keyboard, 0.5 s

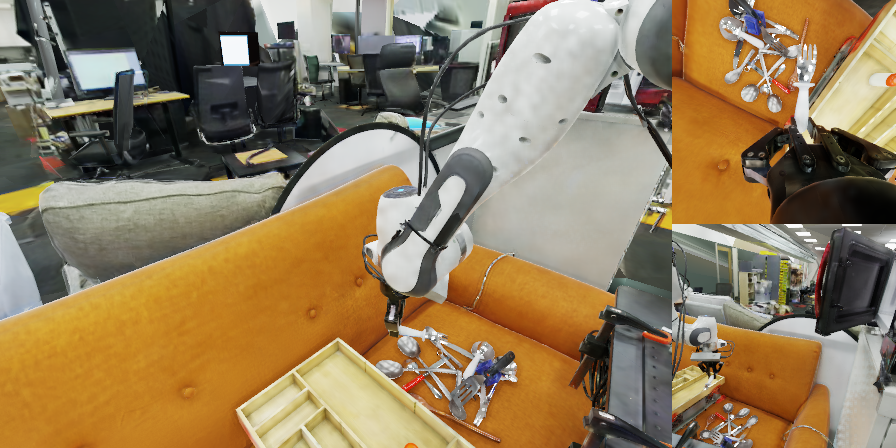R 118 598 559, 2 100 -1, -34 0 -94, 24. Camera 848, -2 49 87, 100 3 0

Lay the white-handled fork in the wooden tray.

> a45 f10 s38 e7 l1 x24
